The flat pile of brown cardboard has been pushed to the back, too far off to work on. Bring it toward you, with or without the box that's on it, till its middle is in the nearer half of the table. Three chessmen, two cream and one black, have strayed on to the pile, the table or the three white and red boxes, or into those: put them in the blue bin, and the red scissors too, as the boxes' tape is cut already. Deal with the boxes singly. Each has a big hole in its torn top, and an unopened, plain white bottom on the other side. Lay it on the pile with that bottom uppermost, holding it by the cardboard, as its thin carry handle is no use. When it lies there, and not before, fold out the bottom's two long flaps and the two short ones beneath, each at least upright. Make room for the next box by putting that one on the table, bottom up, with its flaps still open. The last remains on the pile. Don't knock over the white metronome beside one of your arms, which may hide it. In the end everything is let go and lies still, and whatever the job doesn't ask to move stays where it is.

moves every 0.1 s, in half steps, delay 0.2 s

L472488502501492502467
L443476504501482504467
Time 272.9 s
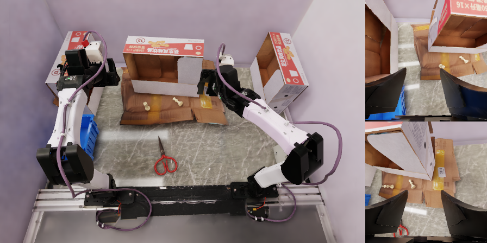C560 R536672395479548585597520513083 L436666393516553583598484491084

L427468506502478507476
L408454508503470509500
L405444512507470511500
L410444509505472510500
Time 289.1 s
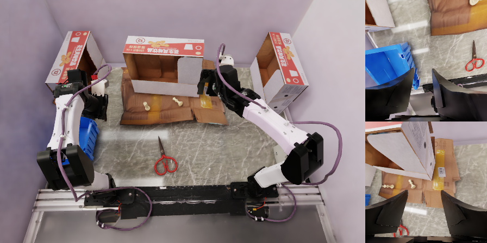C560 R536672395479548585597520513083 L428691360510591540598496483045

L573522570513500500500
L573526571511500499500
L572526575513500500500
L571520577515502500500
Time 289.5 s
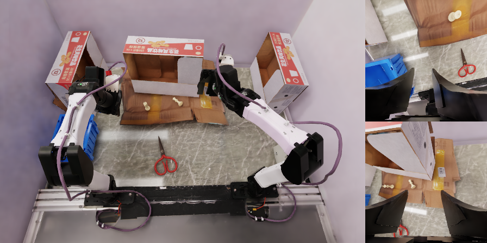C560 R536672395479548585597520513083 L440691367514588545597496478045

L572514582517502499500
L570508581519502499500
L552500572519500499500
L545496567519498499500
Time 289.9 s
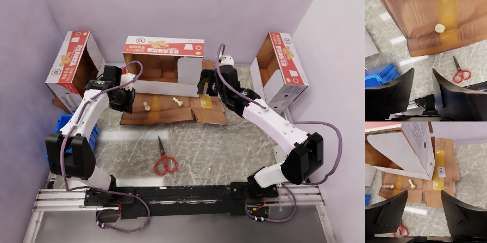C560 R536672395479548585597520513083 L452696373516587546596496474045

L538494561517498499500
L538496561515498500500
L536498554513500500500
L530500548513498500500
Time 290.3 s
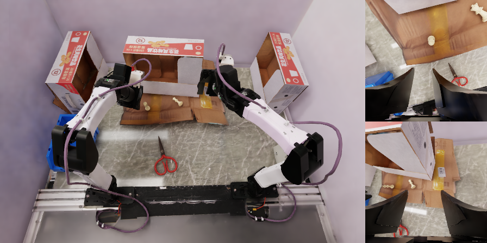C560 R536672395479548585597520513083 L459696379518585549596496472045

L525498543513498500500
L523498542513498500500
L523498542513500500500
L523498542511500499500
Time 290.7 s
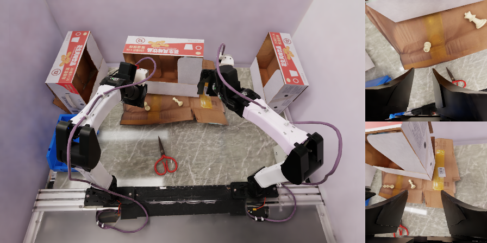C560 R536672395479548585597520513083 L463697382519584551596496471045

L524498540510500501500
L518496537510498501500
L515498534510498501500
L510498530508498500500
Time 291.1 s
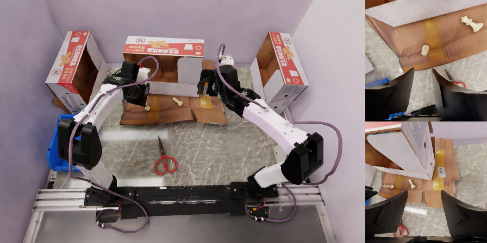C560 R536672395479548585597520513083 L465697384519584551595497470045

L508498529508498500500
L509498528508498500500
L507498527508498500500
L508498523508498500500
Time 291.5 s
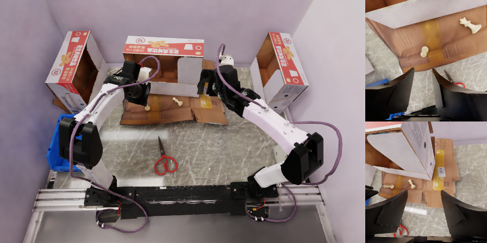C560 R536672395479548585597520513083 L465697385519583552595497470045

L506498516506498500500
L503496509
L501496504
hold
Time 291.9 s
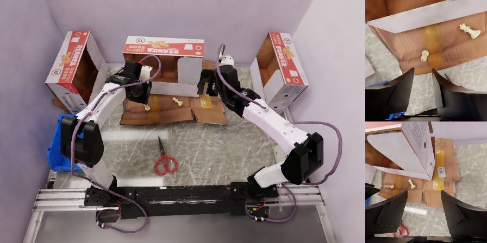C560 R536672395479548585597520513083 L466697387519582555595498470045

hold
L499502498
L499504498
L499502498
L499502498
L499504498
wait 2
L503526505
L507544511
L507548511
L508556509
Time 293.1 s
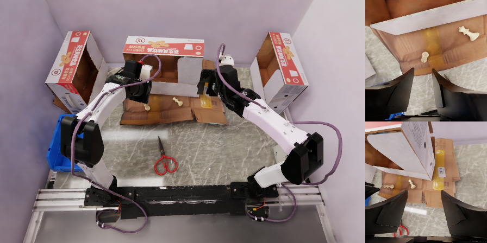C560 R536672395479548585597520513083 L467697389519581556596498471045

L509554505496502501500
L508546507
L507544504
L504540499
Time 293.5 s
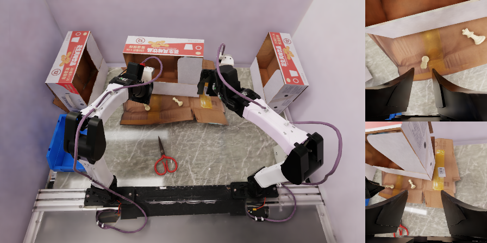C560 R536672395479548585597520513083 L468703391519581556596498471045

L505538497
L505536497
L505536497
L503538497
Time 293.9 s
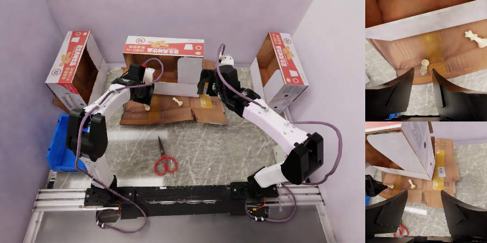C560 R536672395479548585597520513083 L468706393519581556596498471045

L502534494
L502530492
L501524490
L501522488498502501460
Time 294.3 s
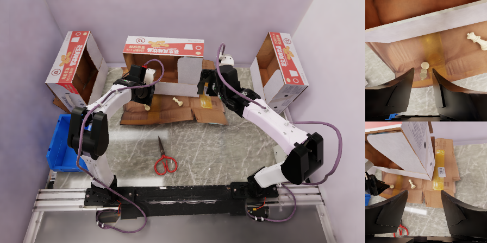C560 R536672395479548585597520513083 L469708394519581556596498471045

L500522487498502501460
L500522485496502501468
L500516485495502503487
L498512487495500503487
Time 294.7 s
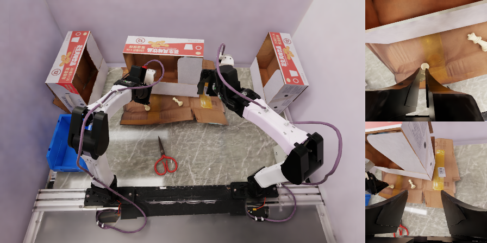C560 R536672395479548585597520513083 L469709395519580556596498470014

L498512487495500503487
L498512487
L498512487493500502490
L498512487493500502490
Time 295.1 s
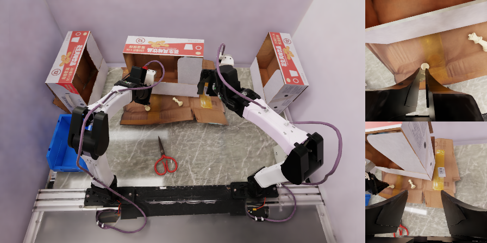C560 R536672395479548585597520513083 L469710395519580557596499470014

L497512489493500502490
L497512489493500502490
L497510489493500502490
L497510489493500502490
L497510489494500500490
L498508491
L498508491
L498508491
L498508491
L498508491
L498508493
L498508491
L498508493
L498508493
L498508493
L496460484
L494412477
L471386462494498500490
L455362462498496499490
L441364474512494495490
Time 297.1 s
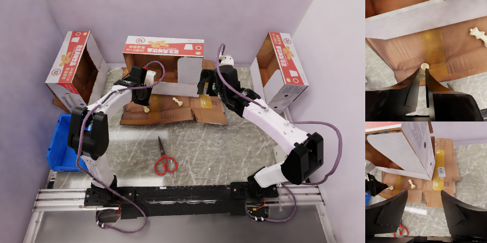C560 R536672395479548585597520513083 L468709390517585551596499470014

L428368491521490492490
L420388497525490493490
L440408512526494495490
L443420510524496495490
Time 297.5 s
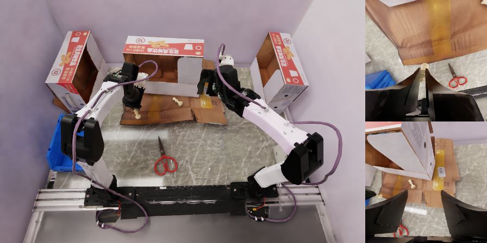C560 R536672395479548585597520513083 L459701378513591539597497475014

L440428505524498497490
L425428499522496496490
L436428506526496497490
L438430505525498499490
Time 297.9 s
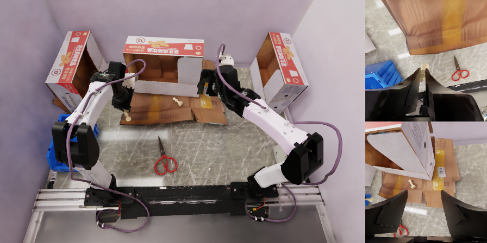C560 R536672395479548585597520513083 L449697373511593535598496479014

L437434502525498499490
L424436496523496500490
L434438505525496501490
L434440504524498503490
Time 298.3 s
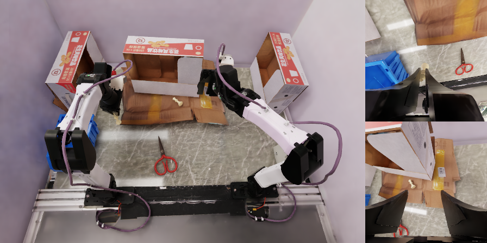C560 R536672395479548585597520513083 L439694367510594532599495484014

L432442503524500503490
L418440497524498503490
L427440506526498505490
L427440506526500505490
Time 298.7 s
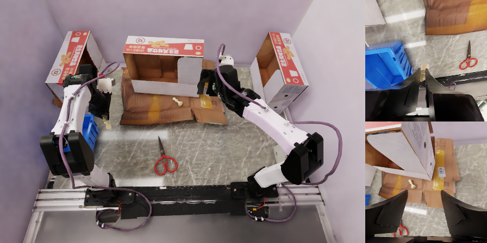C560 R536672395479548585597520513083 L430693360510596527599493489014

L425442507527500508490
L410440503526498510490
L421440514530498511490
L419440514530500513490
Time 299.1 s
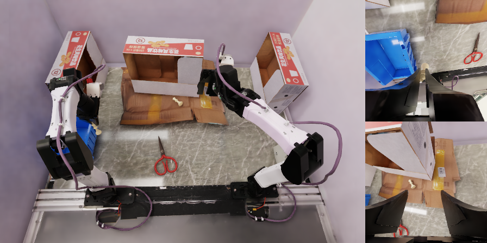C560 R536672395479548585597520513083 L420693353511597522599491493014

L414446514527500514490
L400448508525498516490
L410452515527500516490
L410464515523500515490
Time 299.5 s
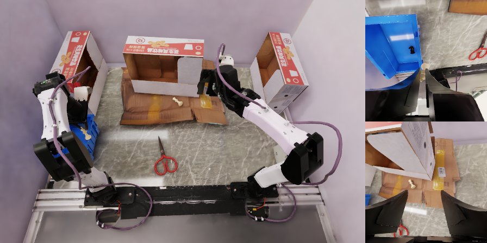C560 R536672395479548585597520513083 L411692347510598519599490498014

L405474512520500516490
L391478508520498518490
L404474515522500519490
L420496524525502522490
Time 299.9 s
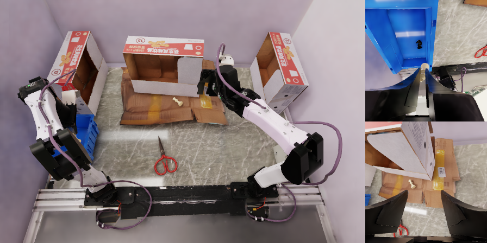C560 R536672395479548585597520513083 L402692342510598517599489501014

L434518533525504522490
L438538534525502522490
L440554534525502522490
L439556545528502525490
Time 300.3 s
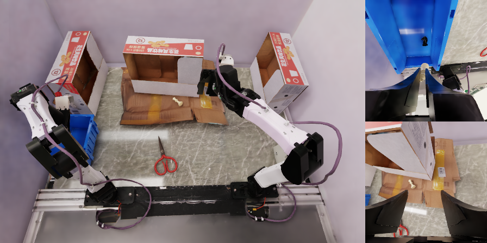C560 R536672395479548585597520513083 L397697338512598514599487503014

L440554549529502527490
L439536553531500528490
L436526556531500528490
L435516558531500528490
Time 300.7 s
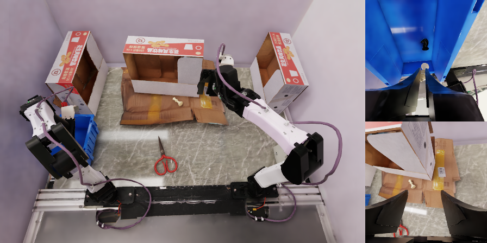C560 R536672395479548585597520513083 L397710336514598512599486502014

L438516555528500525490
L441508551526500524490
L442502550526500524490
L442496550526500524490
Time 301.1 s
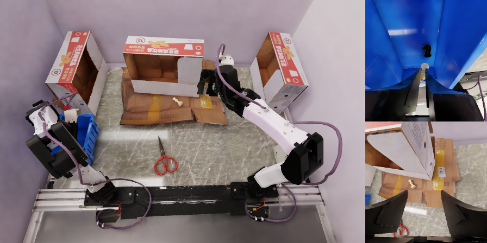C560 R536672395479548585597520513083 L397717337512598514599487502014

L442496548525500522490
L442496548525500522490
L445498546525500522490
L445498544525500522490
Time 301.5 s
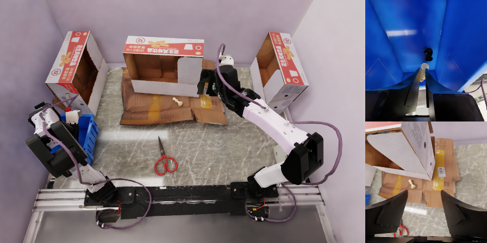C560 R536672395479548585597520513083 L396720337511598515599488502014

L445492544525500522490
L444486548525500522490
L444480548525500522490
L445478546523500521522
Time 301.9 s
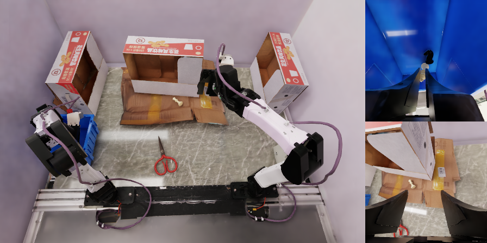C560 R536672395479548585597520513083 L396723337511598515599488502014

L447478545523500521522
L445478544523500521520
L448478543522500519500
L455478539520500518500
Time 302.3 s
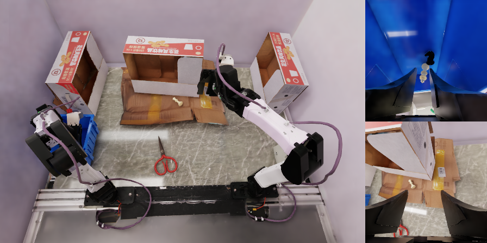C560 R536672395479548585597520513083 L396723338510598516599489501034

L465478535516500515500
L477482529513500512500
L487488517508500507500
L496492507
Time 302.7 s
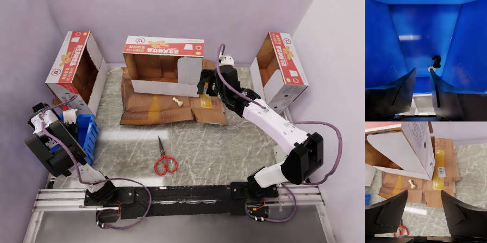C560 R536672395479548585597520513083 L391722341504597523600495501035

L501492502
L502494501
L502494499
L504498499
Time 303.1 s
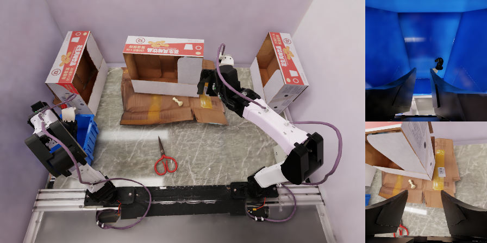C560 R536672395479548585597520513083 L389722343502597525600498501035

L505500497
L505502497
L505502497
L505502497
L505502497
L505502497
L504502499
hold
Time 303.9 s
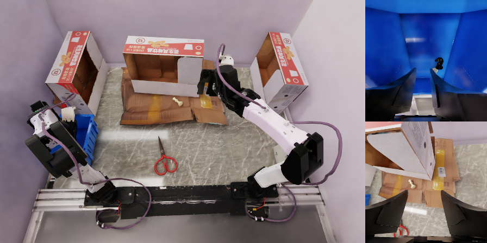C560 R536672395479548585597520513083 L389721343502597526600498501035

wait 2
R522504496501498496500 L502472501
R542506492500496494500 L500442500
R562508487501494490500 L500412500
R551500488502494492500 L500428500
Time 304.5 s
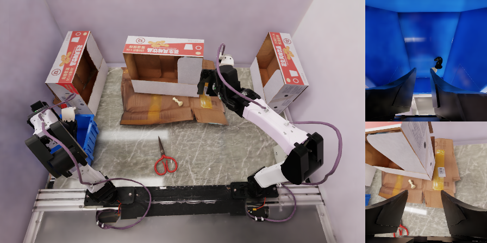C560 R537672395479548585597520513083 L390720343502597525600497501035

R551496484504492493500 L510430495
R551500482503490490500 L516434488493500494500
R564510481501490488500 L515422492493500494500
R572508482501488488500 L535426502501496498515
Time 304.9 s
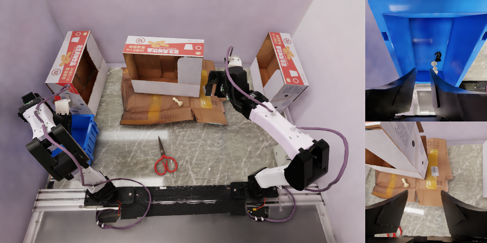C560 R545673394480549585598517513083 L388708344500596527600499501035

R571506477502486486500 L564444509505492497515
R563508477501486488500 L580462511505490497511
R559512476500484487500 L587474517509488498500
R557516477498484487500 L586488519509484498500
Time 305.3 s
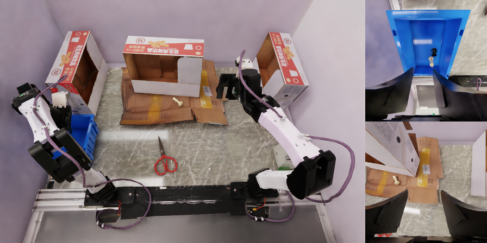C560 R557674393482548586598512514083 L392696346499595530600500501049

R559518476498484485500 L589500522509480498500
R540516478497486489500 L560508516504482499500
R538514478499484489500 L552510522507480504500
R540514478499484489500 L551512525508478507500
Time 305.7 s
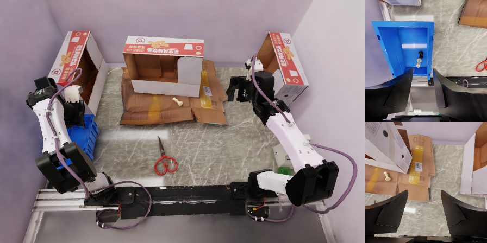C560 R568675391482549585598507517083 L407691349500593536600499502049

R555518477499486489500 L566514530510478507500
R540514478498488491500 L548510527510480507500
R515510484498488493500 L544510528512476508500
R495508488499488496500 L547514533512474510500
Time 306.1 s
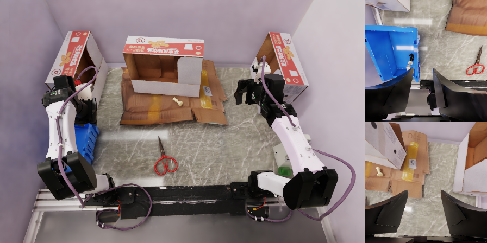C560 R576676389482550585598503519083 L419690352498592540600499506049

R491508489499490498500 L564516538514476510500
R493508489498492499500 L547514531512480510500
R495506490498492499500 L540514533516476509500
R494506492498494499500 L544514536517474511500
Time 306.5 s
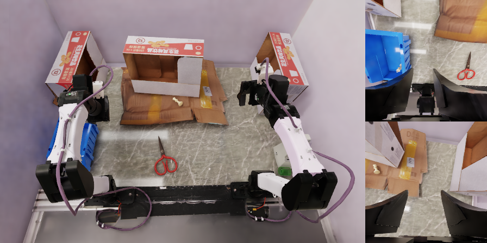C560 R578676388481550585598501521083 L430690356496589545600500510049

R495502494 L561514541519474512500
R499502496 L546512534516478509500
L541514537516474509500
L540520541516472511500
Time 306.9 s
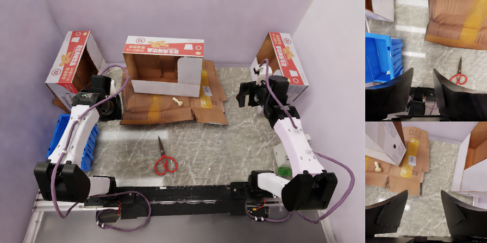C560 R577677388478550584597501525083 L441690359492586550599501514049

L562524545517474513500
L546524541514478510500
L541518543517474511500
L544512548522472511500
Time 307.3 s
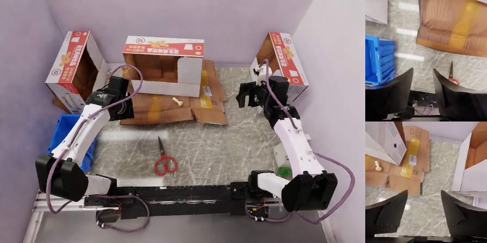C560 R577677387478551583597501525083 L451692362488583554598502519049

L563510554526474512500
L552504549522478509500
L549496554526476510500
L550494556529474508500
